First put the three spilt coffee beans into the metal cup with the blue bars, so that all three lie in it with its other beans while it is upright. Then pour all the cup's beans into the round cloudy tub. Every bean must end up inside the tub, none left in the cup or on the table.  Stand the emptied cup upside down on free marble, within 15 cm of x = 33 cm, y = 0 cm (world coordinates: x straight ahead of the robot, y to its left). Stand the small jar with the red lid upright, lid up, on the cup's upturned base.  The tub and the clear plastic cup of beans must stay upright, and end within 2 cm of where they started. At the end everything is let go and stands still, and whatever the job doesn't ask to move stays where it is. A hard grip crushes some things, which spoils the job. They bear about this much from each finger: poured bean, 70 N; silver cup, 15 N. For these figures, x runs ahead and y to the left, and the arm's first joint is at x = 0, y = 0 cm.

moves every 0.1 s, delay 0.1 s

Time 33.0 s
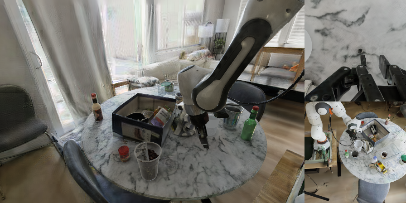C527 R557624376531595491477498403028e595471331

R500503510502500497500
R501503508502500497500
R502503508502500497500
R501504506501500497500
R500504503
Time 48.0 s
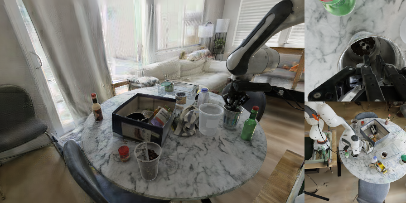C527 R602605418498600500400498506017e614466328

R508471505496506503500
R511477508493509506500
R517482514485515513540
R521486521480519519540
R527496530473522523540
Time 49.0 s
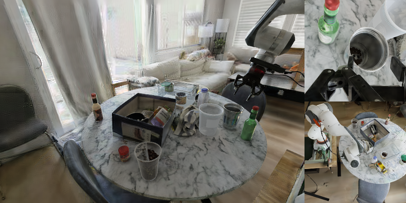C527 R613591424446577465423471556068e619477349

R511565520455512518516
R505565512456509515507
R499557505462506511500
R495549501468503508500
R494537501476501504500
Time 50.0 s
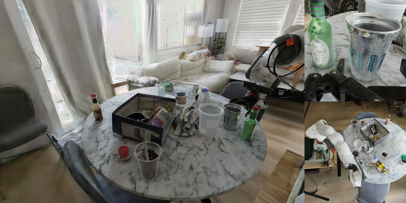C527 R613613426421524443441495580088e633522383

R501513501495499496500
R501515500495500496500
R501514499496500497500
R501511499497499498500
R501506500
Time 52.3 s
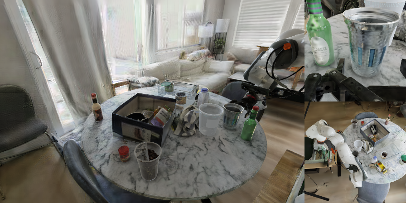C527 R613616426422523442440501580088e633525384

hold
R501502500
R501502500
R499503498
R496504497501501500500
R489506491501502500500
R482508486501503500500
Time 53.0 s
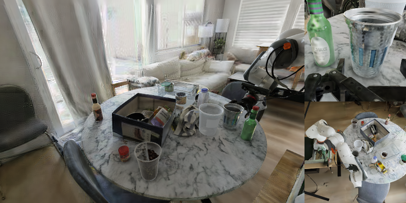C527 R613616425422523442440501580088e632524384

R475508482501503500500
R470508480500504500500
R470506482500504500500
R472504486501504500500
R478502491501504500500
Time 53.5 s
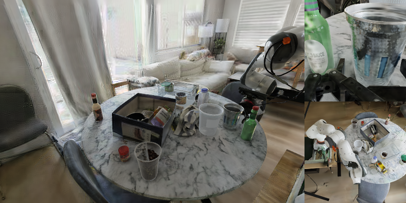C527 R605620418422523442440501580088e627519383

R484500496501504500500
R490499501501504501500
R493499504501504501500
R495500507501504501500
R496500507501504501500
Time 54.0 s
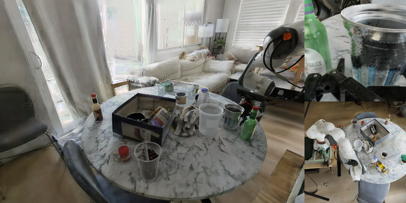C527 R601620414422524442441502580088e624516382

R496500508501503501500
R496500508501503501500
R497500507501503501500
R498500505
R499500503
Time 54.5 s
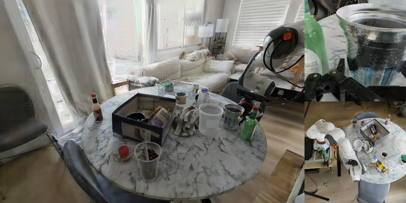C527 R600620415421524444442501582088e625516382

hold
hold
hold
hold
hold
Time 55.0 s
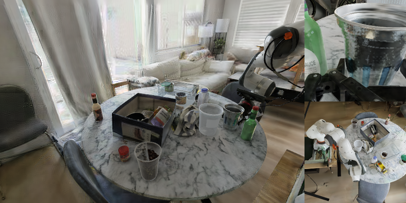C527 R600620416420523445443500582088e625516382

hold
hold
R500500500500500499494
R500500500500500499494
R500500500500500499492
hold
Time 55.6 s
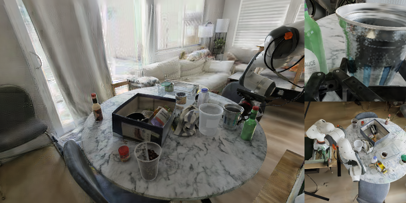C527 R600620416420524445443500582082e625516382

hold
hold
hold
hold
R500500499500499500510
R500500499500499500510
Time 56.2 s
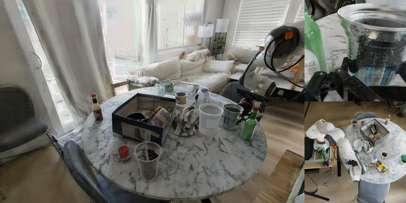C527 R600620416420524445444500583080e625515382

R500500499500499500508
hold
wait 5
R501500500500500500494
R501500500500500500494
R501500500500500500491
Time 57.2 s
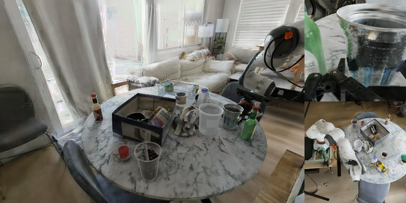C527 R600620416420524445443500582085e625515382

hold
hold
hold
hold
hold
R501500500500499500510
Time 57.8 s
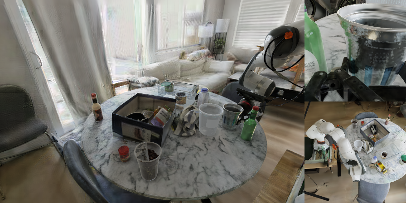C527 R600620416420524445443500582078e625515382

R501500500500499500510
R501500500500499500508
hold
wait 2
R501500500500500500495
R500500500500500500495
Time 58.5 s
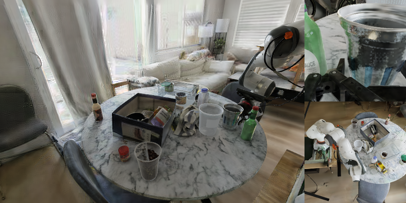C527 R600620416420524445443500582088e625515382

R500500499500500500491
R500500499500500500495
R500500499500500500495
hold
hold
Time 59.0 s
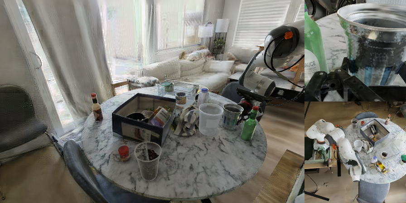C527 R600620416420524445443500582078e625515382

hold
R500496500
R500491500
R499478500
R498466501
R496453502
R495446502500501498500
R494450502504501491500
R493457501507502485500
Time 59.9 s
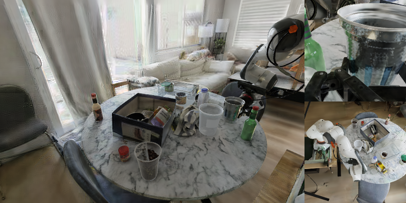C527 R600609418421525444442499582078e624508378

R491466501512503476500
R490473501517505469500
R489476500520506465500
R489476497521507464500
R489476495522508465500
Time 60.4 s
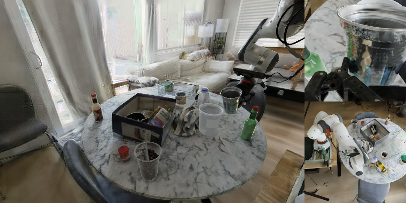C527 R600599423434559453444504583078e616488364

R491478494522508467500
R492481493521508471500
R494483493519508475500
R496486494516507480500
R497489495513506484500
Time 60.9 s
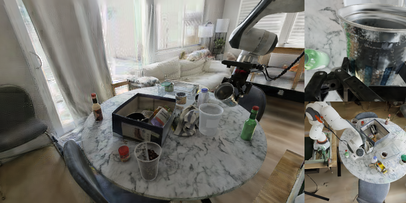C527 R597592424464590475450504587078e613470339

R498492496510505489500
R498495497508505493500
R499497498505504496500
R499498498503503498500
R499498499502502499500
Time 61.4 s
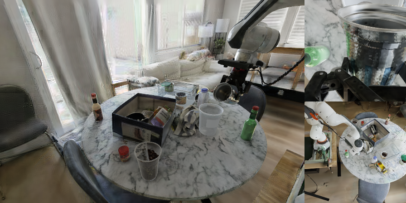C527 R597590423475596485453502588078e615467329

R498498500
R498498501
R498497500
R499498500
R500498500
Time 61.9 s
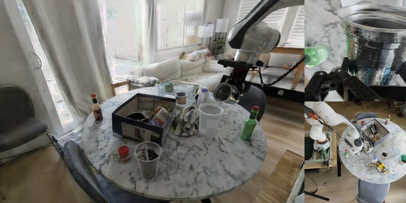C527 R597590423476596487455501589078e616466328

hold
hold
hold
hold
R501499500502500497500
R501498501503500493500
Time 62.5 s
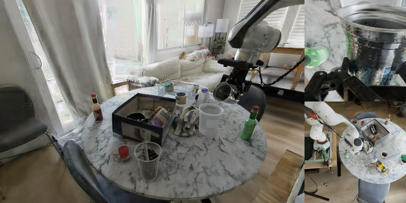C527 R597590423476596488455500589078e616466327

R498494499507500486500
R495490497510500481500
R491485495513500477500
R488483493514500475500
R487482492515500475500
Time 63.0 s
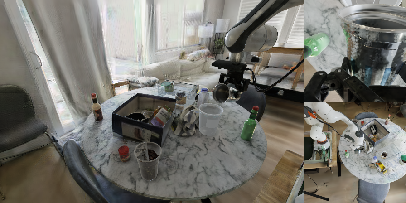C527 R597587424499600498455502589078e617465322

R487483491515500475500
R488486492513501477500
R490488492511501479500
R492489491509501479500
R493488491508501479500
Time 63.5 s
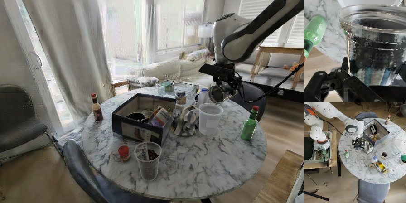C527 R592581422530594517455498589078e616464315

R491488491508501479500
R489487491509501479500
R487487492509501478500
R485487494509501478500
R483490495508501477500
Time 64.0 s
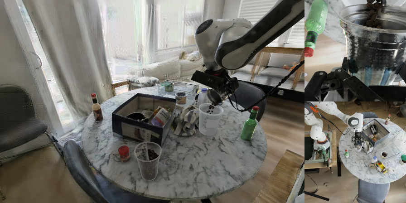C527 R589576418553580529454498589078e613464314

R481492496508502477500
R479495496508502477500
R477497496508502477500
R476498496508502477500
R476499495508502477500
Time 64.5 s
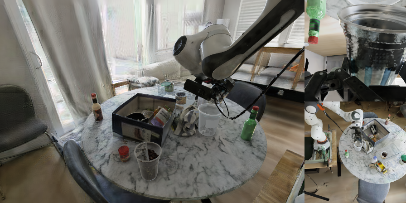C527 R583572415571558539454497589078e605465318

R477500496507502478500
R479502496506502480500
R482503497504502483500
R484503498503502485500
R488503499501502488500
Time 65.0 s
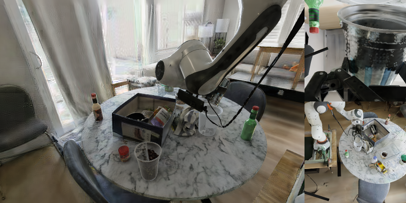C527 R577570412582536544454496589078e595469326

R490503499500502490500
R493503499499502493500
R495503499498502495500
R496503499498502496500
R496502499497502496500
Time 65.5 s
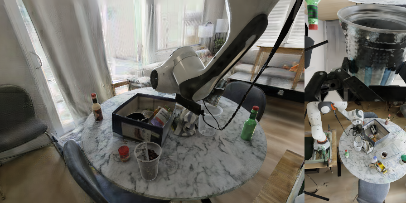C527 R575570412584530545454496589078e590472329

R496503499497502496500
R496504499497501496500
R497504499497501497500
R499503499497501498500
hold
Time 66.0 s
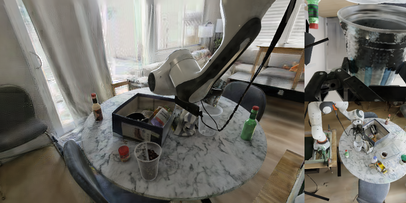C527 R574571412586527544455499589078e588473331

R502499499
R502498498
R502499497
R501499496
R501499497
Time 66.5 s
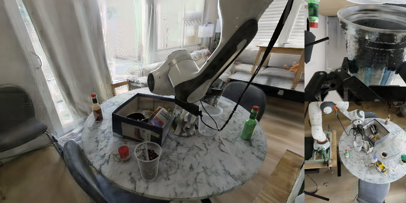C527 R574571413586527543455501589078e587474332

R501499498
R501498499
R502498499
R502499499
R502500499
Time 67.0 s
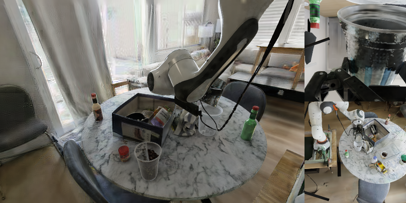C527 R574571412586527542456500590078e587473331

hold
R502501499
hold
hold
hold
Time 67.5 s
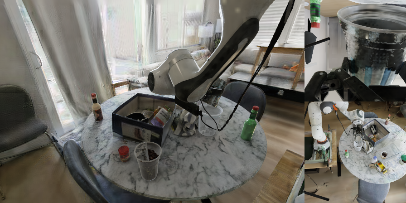C527 R574571412586527542456501590078e588473331

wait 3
R498499496500499501500
R498498491499498501500
R497496480498496501500
R496494469497495502500
R495495460496493502500
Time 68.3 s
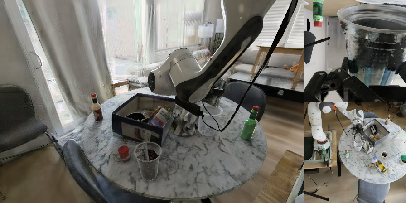C527 R574570409586528543455501589078e589472329

R495496455496492502500
R496503455497491501500
R498511457498490501500
R500523462500491500500
R502532466502491500500
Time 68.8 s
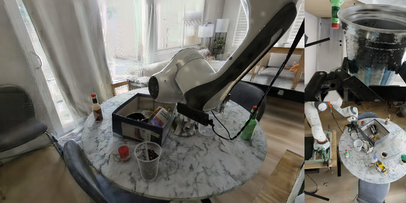C527 R572570393581530550446505584078e593469321

R503543470504492500500
R502551472505492499500
R500559473507491498500
R498565475508491497500
R495565478508490497500
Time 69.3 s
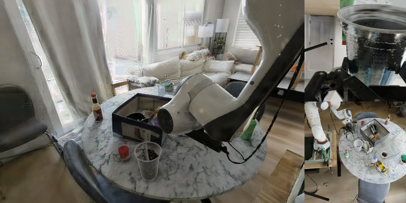C527 R575585381577526559438504579078e588470319

R493564482508491497500
R490555487507492498500e429538437
R489548487508493498500e434540426
R487538488508494499500e444537430
R486530491509495500500e454535438
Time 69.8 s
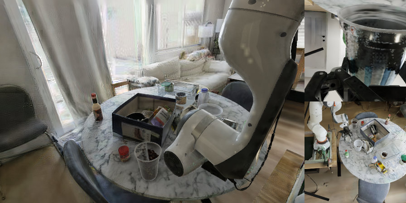C527 R575603374573523565433505574078e572478314

R484521494508496500500
R484514497506498501500
R484511499503501503500
R485509500502502504500e490512483
R485509499501502504500e492511481
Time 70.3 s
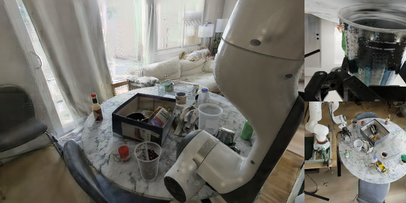C527 R572610369570520569429503571078e563485300

R484511496500501503500
R484512495
R486513496500499502500
R489512499e490513484
R492511502e491512486
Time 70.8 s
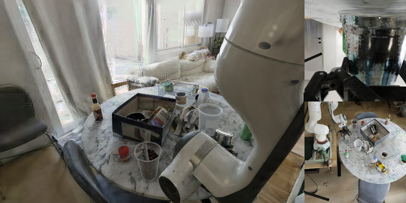C527 R568611366569523568430501571078e563486296

R493510503500500501510
R494508503500500500510
R495507504501500500509
R496504505e492510489
R495502504e493509489
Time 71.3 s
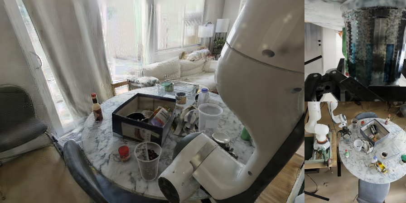C527 R568613366569525568430500571088e562487293

R496501502
R496500501
R498500500
hold
hold
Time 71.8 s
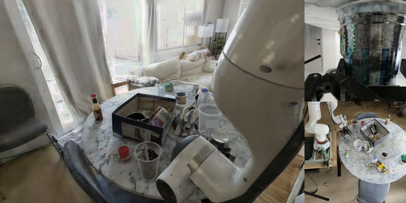C527 R566614367569523569429499571088e560489290

R502499500
R501499499
hold
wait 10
R502499499
R502499500
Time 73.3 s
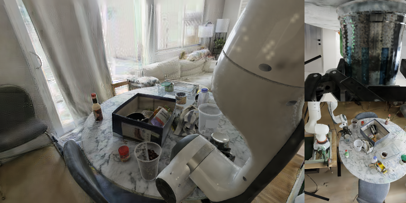C527 R566613367569524568430499571088e561489290

hold
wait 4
R496496497
R492492493
R487487488
R483482484e511494485
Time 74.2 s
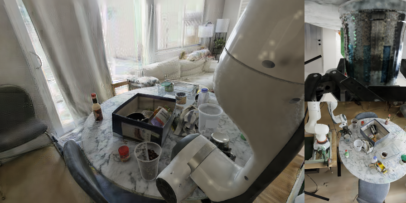C527 R566612366569524568430500571088e562488290

R478480480497499503500e521485488
R475478480494498506500
R466473476489496513500
R460468474484496518500
R451466476481497523500
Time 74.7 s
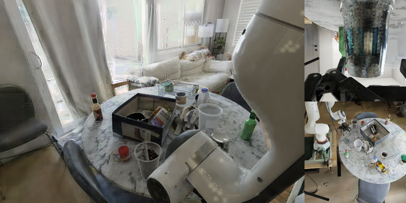C527 R557607359564532569427499568088e570482289

R446465480479498525500
R437468491480500526500
R427473500481502527500
R420480510482505525500
R416486516483509523500
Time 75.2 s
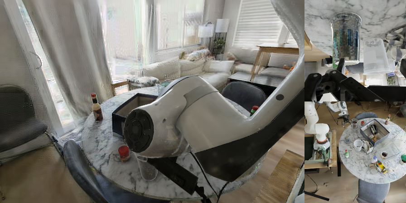C527 R535595352549566557428493569088e588469302

R414491521484511521500
R411494524486512519500
R410498526487513517482
R408503527488514516482
R407510528488514515485
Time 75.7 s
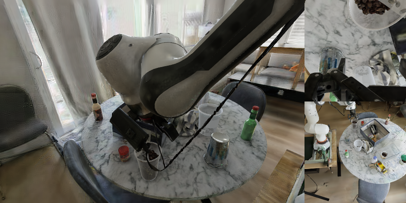C527 R507589356533589531442493581081e585471306

R406517528488515515494
R414529525489514514500
R422539522490513514500
R437553516492511513500
R449562511493510513500
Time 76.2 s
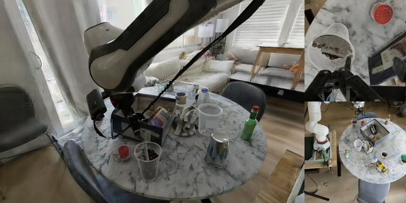C527 R479592363516598509460499592070e568480307

R464564507494509512500
R475561504496508511500
R483549503497506508500
R490538502498504506500
R494526502499502503500
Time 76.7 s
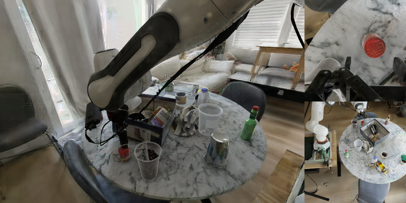C527 R469609365502600500470500595070e559488310

R496518502
R497515502
R498514502
R498514502
R499514502
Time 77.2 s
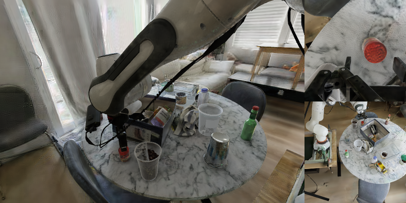C527 R468611365500600500471500596070e558490311

R499511502
R499507502
R499502501
R498498500
R498497500
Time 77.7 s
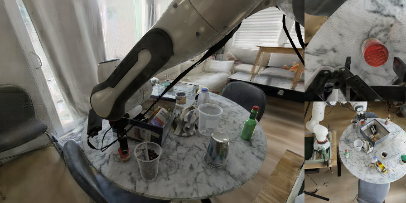C527 R468615365500600500472500596070e557491311

R498497500
R499497500
hold
hold
hold
